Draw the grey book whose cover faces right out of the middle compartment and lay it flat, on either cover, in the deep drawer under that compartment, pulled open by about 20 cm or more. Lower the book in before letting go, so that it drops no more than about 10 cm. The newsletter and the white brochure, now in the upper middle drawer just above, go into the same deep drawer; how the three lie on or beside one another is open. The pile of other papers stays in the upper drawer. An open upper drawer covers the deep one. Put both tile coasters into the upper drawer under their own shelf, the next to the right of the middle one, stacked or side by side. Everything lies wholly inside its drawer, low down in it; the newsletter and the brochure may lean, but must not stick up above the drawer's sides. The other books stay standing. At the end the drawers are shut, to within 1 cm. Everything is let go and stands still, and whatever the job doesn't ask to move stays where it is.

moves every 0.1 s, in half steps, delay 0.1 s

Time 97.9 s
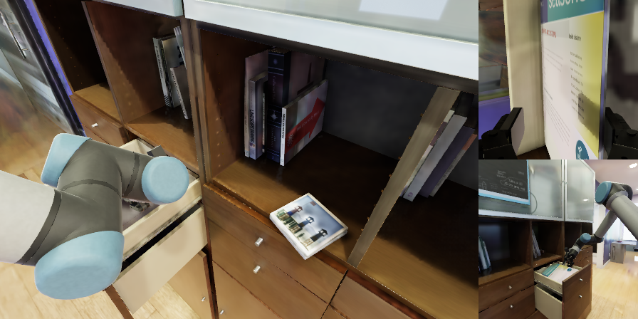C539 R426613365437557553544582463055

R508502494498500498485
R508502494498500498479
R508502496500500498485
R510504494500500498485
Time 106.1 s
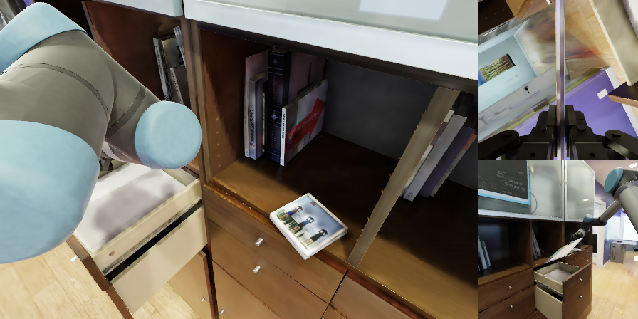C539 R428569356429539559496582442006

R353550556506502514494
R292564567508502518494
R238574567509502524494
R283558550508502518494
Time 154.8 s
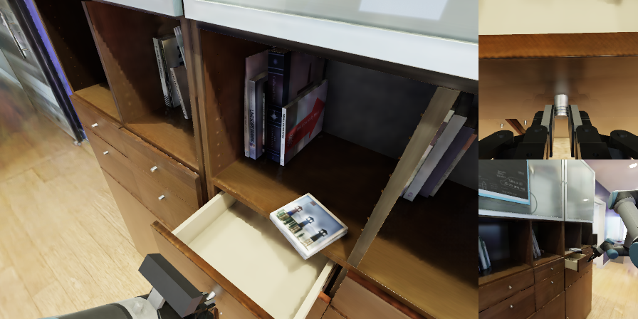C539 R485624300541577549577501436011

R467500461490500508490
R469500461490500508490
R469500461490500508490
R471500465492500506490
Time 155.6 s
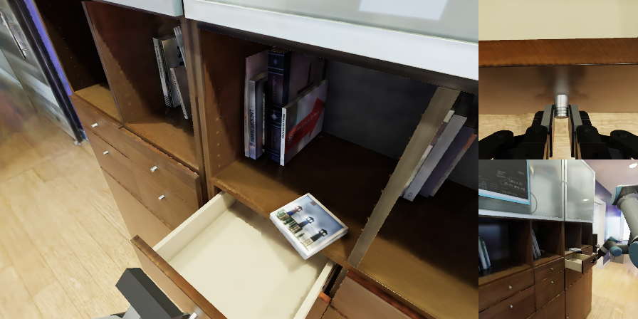C539 R478623292537582544577500436011

R492500492
R496500496500500500519
R498500498500500500519
R500500500500500500519
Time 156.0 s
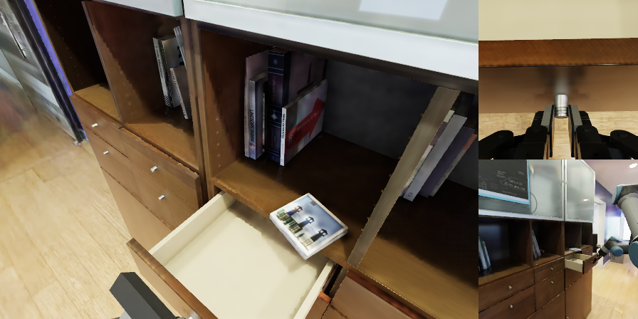C539 R477623291537582544577500436011

R500500500500500500519
R502500500500500500515
hold
hold
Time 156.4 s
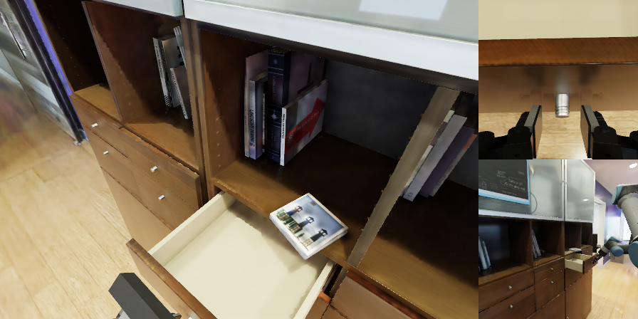C539 R477623291537582544577500436030

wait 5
R498490498502502500520
R494478494502502502520
R490468492502504502520
R488460488502506504520
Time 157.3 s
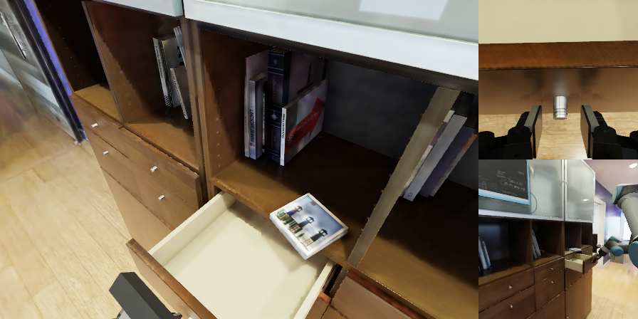C539 R477622291537582544576501436039

R486456486504506504511
R488462488504506504500
R490460490508516508500
R492460494512526514500
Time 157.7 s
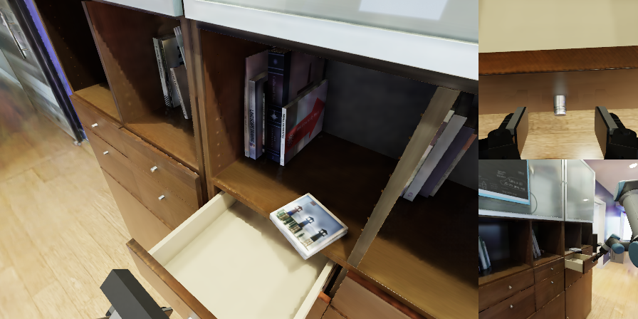C539 R476617289537582544575503434050

R494468496510524512500
R494466498514530516500
R494464498516534518500
R496460498517540522500
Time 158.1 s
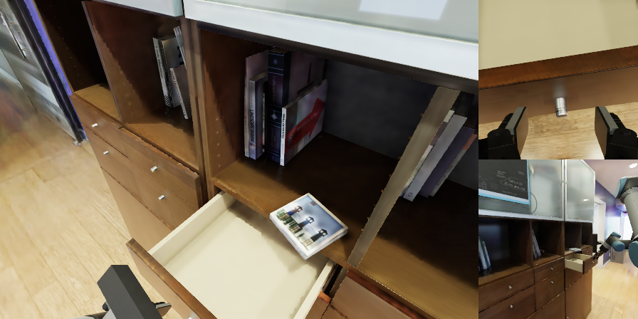C539 R476613289537582544566510426050

R496456498519544525500
R496464498515536520500
R496464498515536520500
R496462498515538520500
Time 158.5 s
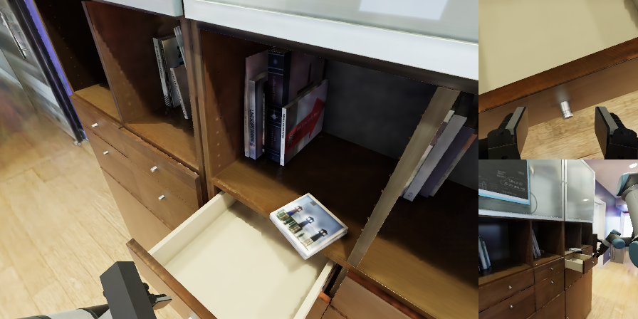C539 R476608289536582544552522417050

R496458498517542522500
R498454498519544525500
R498464498516536518500
R498462500516536518500
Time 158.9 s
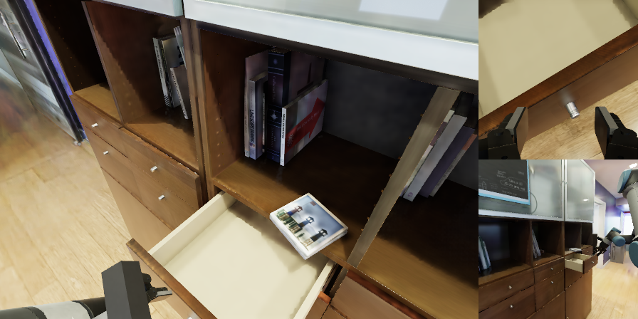C539 R475603289536582544535532412050

R498460500517538520500
R500468498514530516500
R500476498510522512500
R500486498506512506500
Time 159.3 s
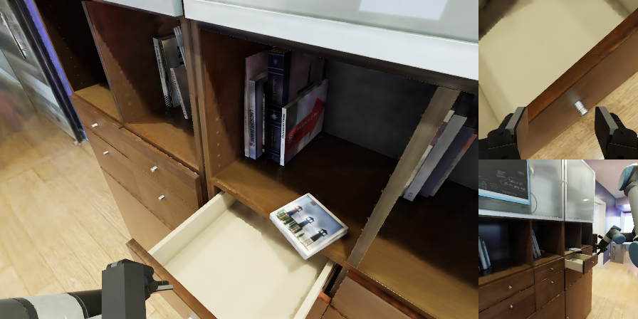C539 R475599289536582544520540410050

R500492498502506502500
R500496498
hold
hold
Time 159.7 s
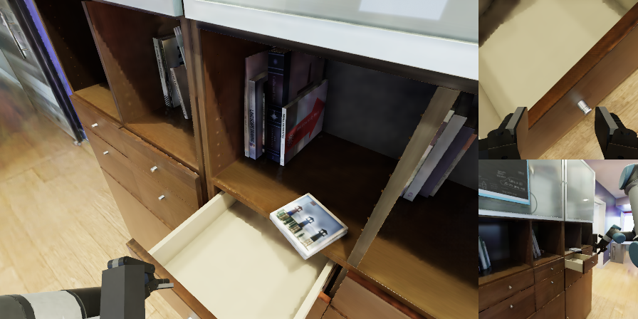C539 R475598289536582544517541410050

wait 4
R502500502502502500500
R514498504504506500500
R532496509510512498500
R554494513516518496500
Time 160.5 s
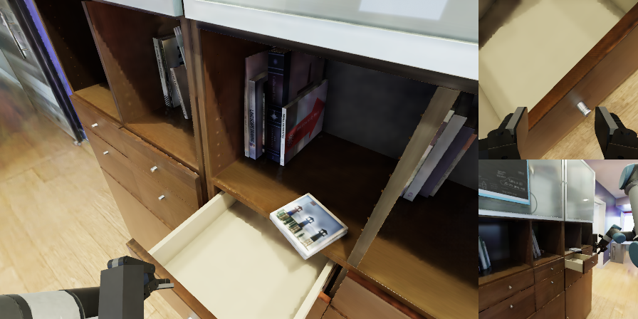C539 R476598289538581544516541410050

R576490520524526495500
R595488528530530495500
R609486535538536495500
R617484541544538495500
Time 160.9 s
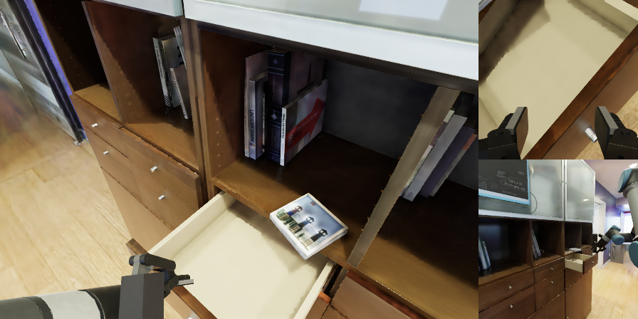C539 R485596291545576547507550414050

R621484545550540495500
R619484551556540495500
R615486555560538498500
R605490559562534498500
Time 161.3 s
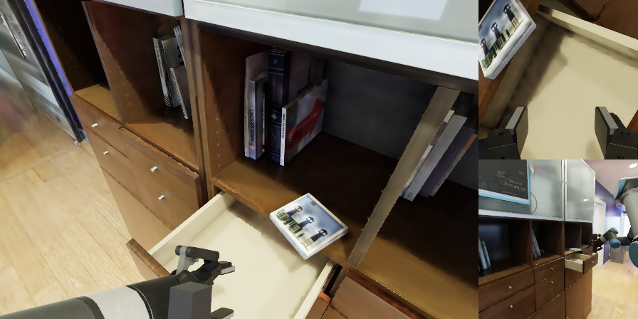C539 R500594296555564553494567426050

R594494560564530500500
R580498562564524502500
R566504562562520504500
R552508559560516506500
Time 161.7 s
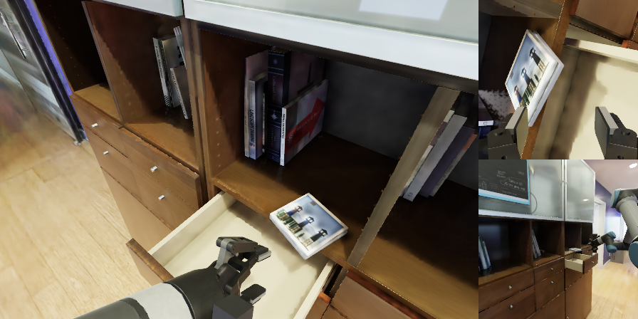C539 R511593302563549561486584447050

R539512555556512505500
R529514551550508507500
R519514545544504507500
R511514538534502505500
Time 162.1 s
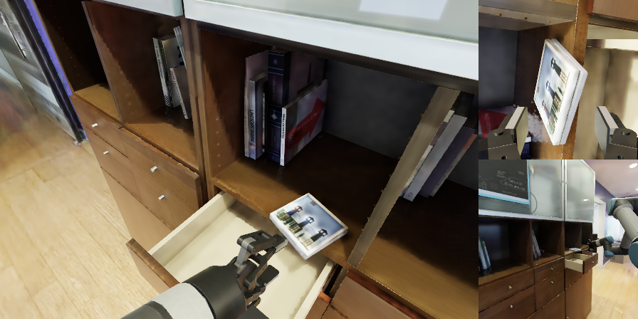C539 R516593308566536567482593468050

R505512530526500505500
R503510522516500502500
R502508514510498502500
R500508510
